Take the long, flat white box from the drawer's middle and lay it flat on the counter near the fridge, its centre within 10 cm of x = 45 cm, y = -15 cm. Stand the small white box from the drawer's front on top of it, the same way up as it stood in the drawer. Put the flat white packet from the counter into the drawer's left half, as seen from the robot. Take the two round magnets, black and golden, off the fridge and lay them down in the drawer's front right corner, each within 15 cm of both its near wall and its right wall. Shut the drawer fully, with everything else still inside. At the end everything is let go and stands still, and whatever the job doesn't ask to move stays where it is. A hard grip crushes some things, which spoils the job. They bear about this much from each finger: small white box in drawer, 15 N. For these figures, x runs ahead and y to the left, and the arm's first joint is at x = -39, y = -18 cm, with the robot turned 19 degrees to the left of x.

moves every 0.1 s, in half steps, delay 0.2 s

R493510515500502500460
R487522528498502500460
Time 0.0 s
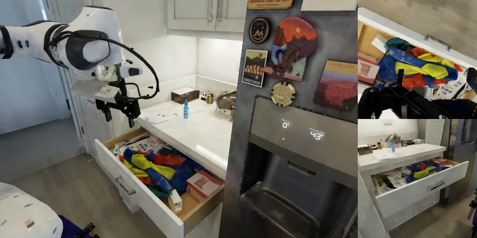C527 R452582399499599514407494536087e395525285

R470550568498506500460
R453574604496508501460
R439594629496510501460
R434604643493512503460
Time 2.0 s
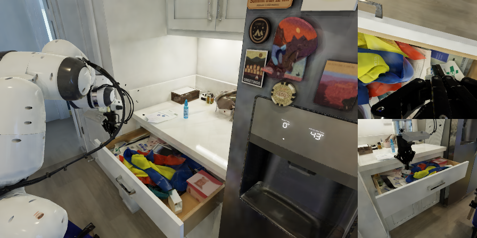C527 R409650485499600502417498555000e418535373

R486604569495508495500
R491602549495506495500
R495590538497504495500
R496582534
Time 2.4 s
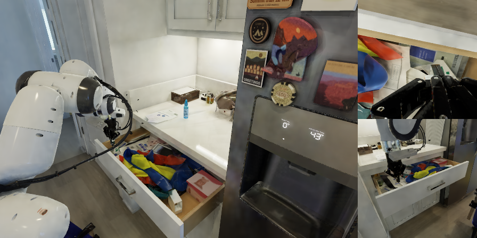C527 R405665494498600500418498557000e418548386

R496552526
R493526517503502494500
R482506501503502494500
R470494487503502494500
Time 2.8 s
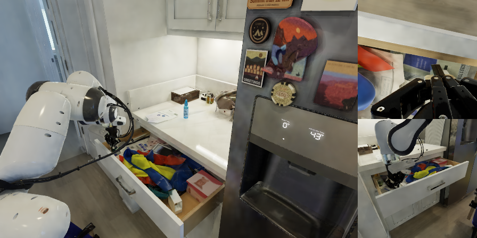C527 R403678496498600498418499558000e417556391

R453492467503502494500
R441492445503502494500
R430492427
R420492415
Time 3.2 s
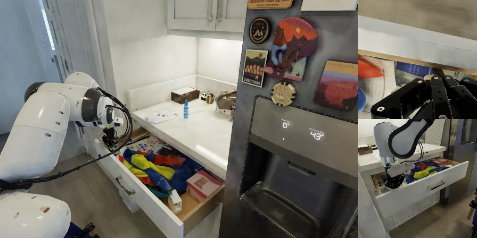C527 R399679496499600500418499558000e415556391

R425490418
R437490428
R459488444
R478486462
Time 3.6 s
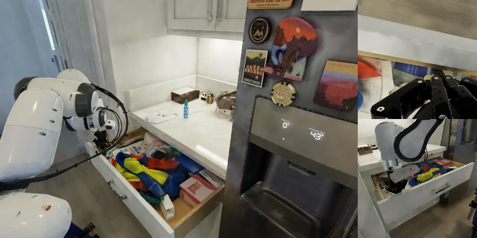C527 R388679487499600499418500557000e412551389

R496484475
R503484484
R504486489
R504486490
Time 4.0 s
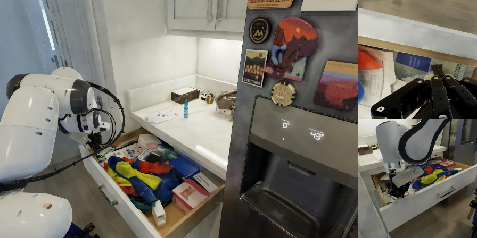C527 R385679483499600499418500557000e410549387

R503486492
R503486492
R503488492
R503492494
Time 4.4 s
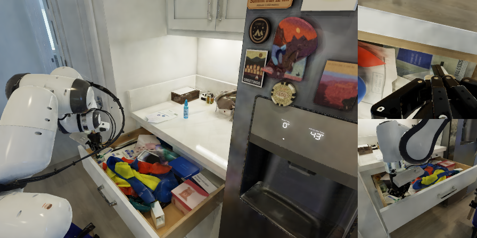C527 R385679483499600499418500558000e410548386

R505496497
hold
hold
hold
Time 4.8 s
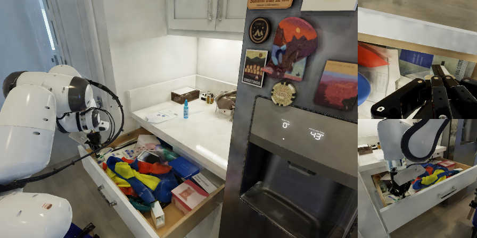C527 R386677482500600499419500559000e410547385

hold
R498502502
R498502502
R498502502
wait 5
R501488504
R503476507
R510440512
R518408515
R556410516494492491540
R591426512489484484540
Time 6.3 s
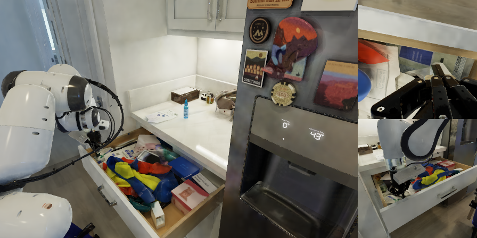C527 R386673484500600502419499559000e410545384

R634462513482474475540
R660496516479468468540
R671516520478464466540
R672528524476464465540
